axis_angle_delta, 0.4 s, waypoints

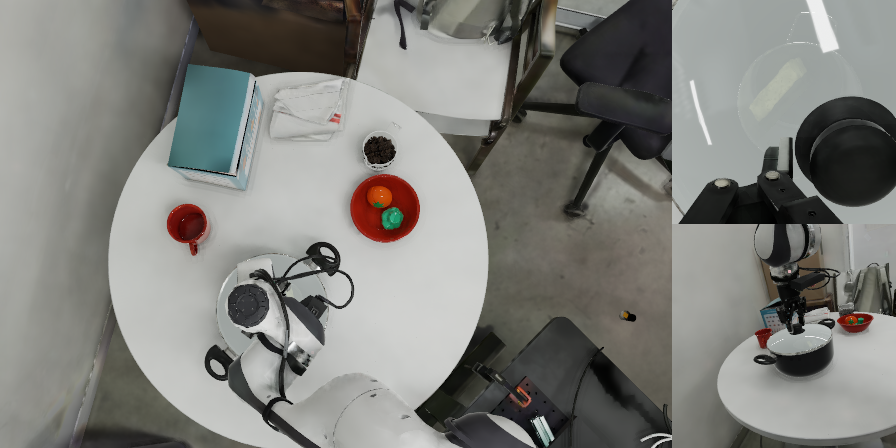R 638 124 148, 0 -1 -100, -17 99 -1, 61. Camera 519 52 1471, 11 -11 -99, -70 -71 0

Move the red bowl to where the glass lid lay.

position: -0.8 -3.7 4.1; rotation: -0.81 -0.28 0.52 4.7; gripper: 6.2
